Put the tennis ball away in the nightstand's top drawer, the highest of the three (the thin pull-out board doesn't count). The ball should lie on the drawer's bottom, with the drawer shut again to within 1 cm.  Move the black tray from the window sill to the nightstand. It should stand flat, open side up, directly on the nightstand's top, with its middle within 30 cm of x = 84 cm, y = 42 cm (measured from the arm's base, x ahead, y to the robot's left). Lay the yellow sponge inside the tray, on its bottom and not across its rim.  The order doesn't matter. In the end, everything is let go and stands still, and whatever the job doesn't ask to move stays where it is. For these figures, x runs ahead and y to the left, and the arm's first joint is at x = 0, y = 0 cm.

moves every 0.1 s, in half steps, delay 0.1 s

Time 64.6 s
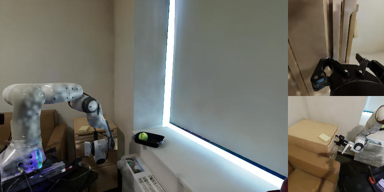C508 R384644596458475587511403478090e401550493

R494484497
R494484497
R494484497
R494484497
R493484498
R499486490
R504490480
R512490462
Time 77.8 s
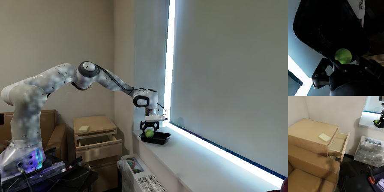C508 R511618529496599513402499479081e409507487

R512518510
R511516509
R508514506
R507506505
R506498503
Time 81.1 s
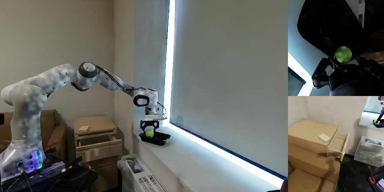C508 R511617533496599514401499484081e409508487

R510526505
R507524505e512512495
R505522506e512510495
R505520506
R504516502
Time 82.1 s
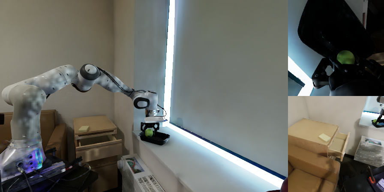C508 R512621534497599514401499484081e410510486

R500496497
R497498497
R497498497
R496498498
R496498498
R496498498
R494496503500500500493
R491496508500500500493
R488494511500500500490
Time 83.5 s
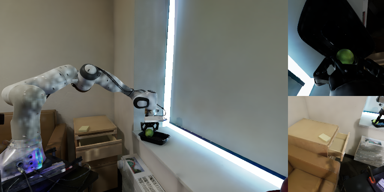C508 R512620535497599514401500484070e410510487

R496494501
R496494501
R496494501
R496494501
R497496500
R496498498
R497500497
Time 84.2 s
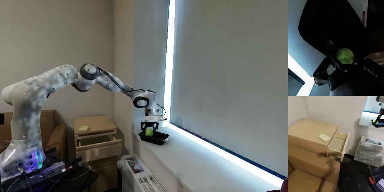C508 R512619536498599514401500484070e410510487

R496500496
R499500496
hold
hold
hold
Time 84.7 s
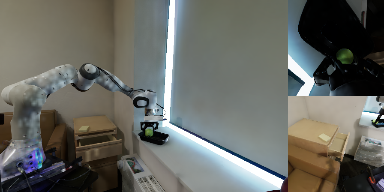C508 R511619536497599514401499484070e409509487

hold
hold
R500500500500498500460
R500500500500498500460
R500502500500498500460
R500502500500500500460
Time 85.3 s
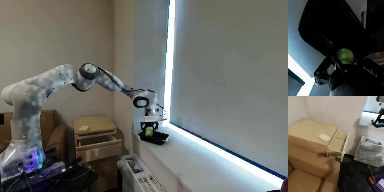C508 R511619535497599514401500484066e409509487

R500502500500500500460
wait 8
R500480500
R500458500
R481420506
R458388511
R403398524
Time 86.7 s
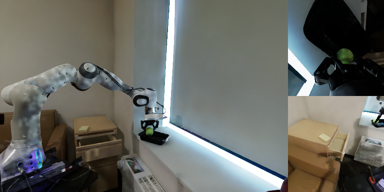C508 R512615536499599513401502484066e407507487

R353420535
R316454539500502506490
R302478538e380384493
R302488532e386394482
R305488530
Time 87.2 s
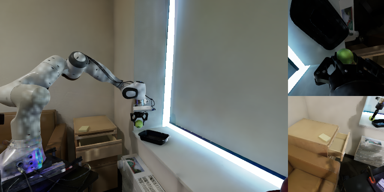C508 R488604545499599513402501482066e390491490

R310482530503504503490
R315480532504504504490
R317480535504504504490
R323482538504504502490
R328490544
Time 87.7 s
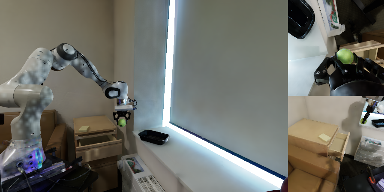C508 R453605553498599512402500482066e371478487

R331498549e445458466
R339514558497494500490e453480484
R346524566493484498490
R364542576489476497490
R376558587487472495490
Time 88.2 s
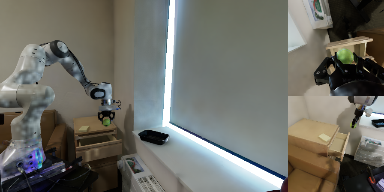C508 R419609562497600509403499475066e359475485

R401582588486470491490
R421606589483468491490
R450622576488478492490
R470632565490488495490
R494638549494498497490
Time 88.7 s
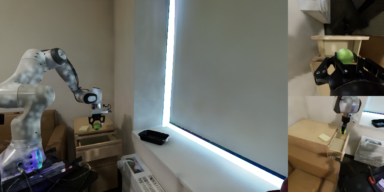C508 R397623573499600501410500456066e351485492

R507638543e529614561
R514640539e539612554
R515640537504506502490
R515640535504506502490
R513640535504506502490
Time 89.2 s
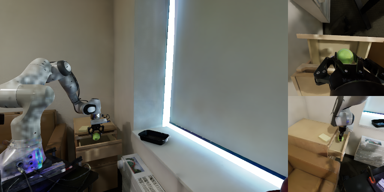C508 R395647575501600498411500453066e353502501

R508634536506506503490
R507626537506508503490
R508604536506508503490
R508584536506508503490
R507564534506508503490
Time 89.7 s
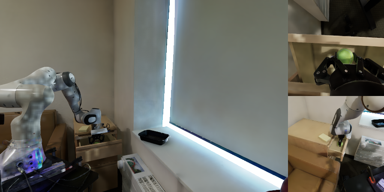C508 R396668575502600497412500453066e356518506

R506552533507508505490
R506536530507508505490e527542503
R506524527507508505490
R506516524506506503490
R507510523503506503490
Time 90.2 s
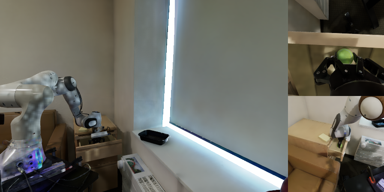C508 R396674576501600498411500454066e357525507

R506510521503506503490
R506510519503506503490
R507512513
R505510509
R503506503
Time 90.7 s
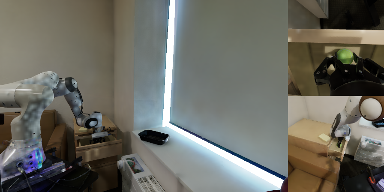C508 R396675579500600500410500456066e359526507

hold
R496498498
R494496497
R497496497
R499496496
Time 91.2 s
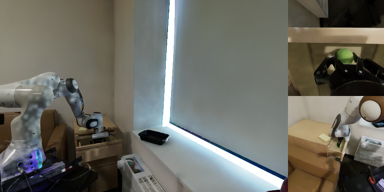C508 R397676580500600500410500456066e360528507

R499496496
R500496497
R500496497
R500496497
R500496497
R500496497500500500524
R500496497500500500524
R500496497500500500524
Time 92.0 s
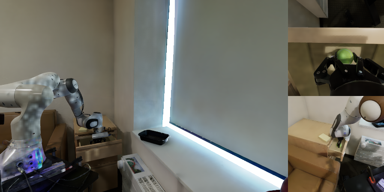C508 R396676579500600500410500456069e360528507

R500496497500500500517
R500496497500500500508
R500498497
R500498494
R499500496
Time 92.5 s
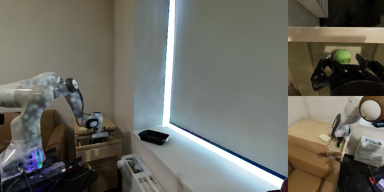C508 R396676580500600500410500456090e360527507

hold
hold
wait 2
R501480501
R503458500
R501416499
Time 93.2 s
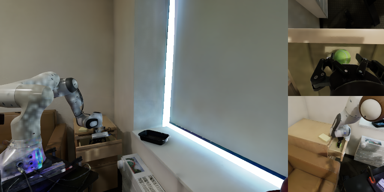C508 R396675579500600500410500456090e359525507

R500382497
R499348487
R500326476
R512356445514498509500
R522396417530496518500
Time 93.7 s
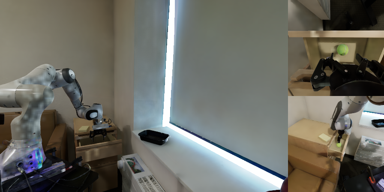C508 R398653581501600502410501457090e359510504

R534446392541498524500e650374433
R532474405535498520500
R539484413536498519500
R531480442532498514500
R528490447535498514500
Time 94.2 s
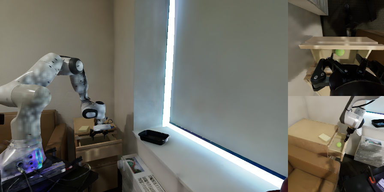C508 R403645565488597521410498456090e378491494

R527490459532500511500
R532498455533500513500
R534500463532502511500
R532542470525502510500
R531584480518504505500e611602464
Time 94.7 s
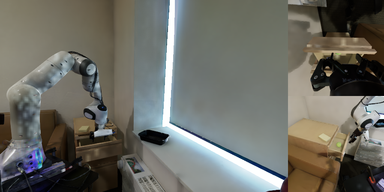C508 R407643554479590539411499455090e404491481

R520610498510504502500
R509622519506504500500
R495592551
R493562569e476568557
R495534575500506494500e462542556
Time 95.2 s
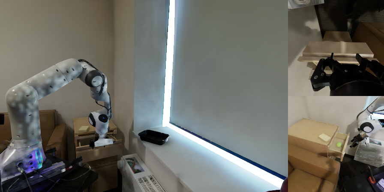C508 R406657551475586544411498454090e416503478

R497516573500506494500
R495508575500506497500
R497510571499508499500
R491512585501508499500
R483512605501506499500
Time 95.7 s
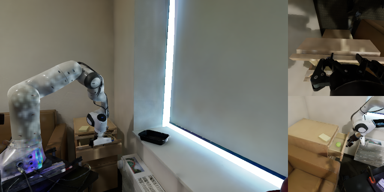C508 R402658560476587543411499454090e409506486

R472514623501506499500e435544559
R466514637503506497500
R463514637503506497500
R463514634504504499500
R471512616504504499500
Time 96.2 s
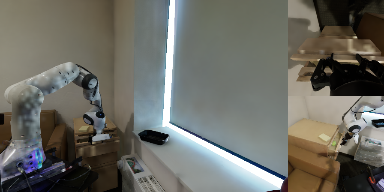C508 R395658576477588543411499455090e399509494

R479512601504504502500
R488512584504504502500
R494512573506504503500
R499512564504504502500
R502510558504504502500
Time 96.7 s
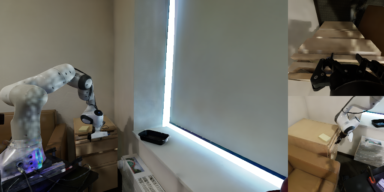C508 R389658588478588543411499455090e388512500

R505510550
R508512541
R510512534
R510512532
R511512530
